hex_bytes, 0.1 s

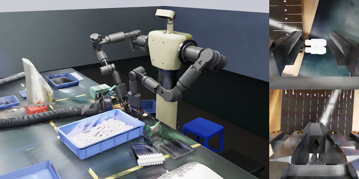R -52 846 1852, 31 92 -23, -58 -1 -81, 0. L 15 848 1744, 9 98 20, 78 6 -62, 43. Camera 878, 0 34 94, 100 0 0

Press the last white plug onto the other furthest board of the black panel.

800800800800800800FFF8008008008088027FF6AA
